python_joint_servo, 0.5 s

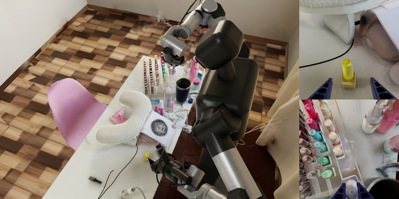R joints -105 -72 85 -126 -89 102 65, 316 -291 264, 11 -53 -84, -98 -21 0, 16. L joints 49 51 -11 -134 50 -1 116, 230 222 101, 79 -41 -46, -46 -89 0, 49. Camera 12 745 1217, 26 -59 -76, -91 -41 0
right.servo_j([-1.833, -1.264, 1.484, -2.192, -1.560, 1.784, 1.129])
right.gripper.move(0.016)
left.servo_j([0.861, 0.899, -0.196, -2.331, 0.881, -0.014, 2.021])
left.gripper.move(0.049)

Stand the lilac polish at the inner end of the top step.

right.servo_j([-1.763, -1.200, 1.594, -2.193, -1.439, 1.680, 1.202])
right.gripper.move(0.009)
left.servo_j([0.642, 0.834, -0.320, -2.135, 0.869, -0.012, 2.032])
left.gripper.move(0.050)
